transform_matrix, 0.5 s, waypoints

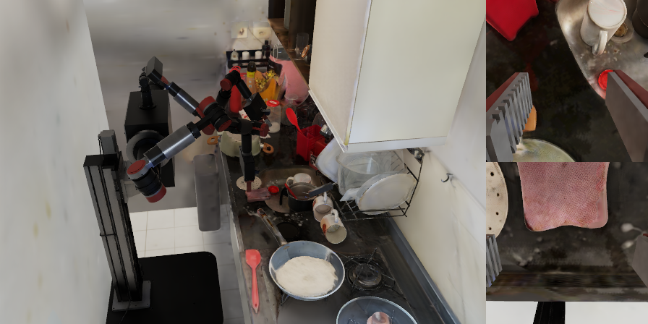R 388 -70 82, 2 0 -100, 2 -100 0, 69. L 529 207 204, 51 -22 -83, -42 -91 -1, 40. Camera 154 -1553 1226, 12 82 -56, 99 -14 0
right matrix: 1.000 0.015 0.023 0.388 0.016 -1.000 -0.003 -0.070 0.023 0.003 -1.000 0.082; gripper: 0.069
left matrix: 0.751 -0.417 0.512 0.529 -0.351 -0.909 -0.225 0.207 0.559 -0.011 -0.829 0.204; gripper: 0.040

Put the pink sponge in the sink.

right matrix: 0.999 0.045 0.021 0.386 0.045 -0.999 0.006 -0.067 0.021 -0.005 -1.000 0.025; gripper: 0.070
left matrix: 0.758 -0.415 0.504 0.529 -0.351 -0.910 -0.221 0.206 0.550 -0.009 -0.835 0.205
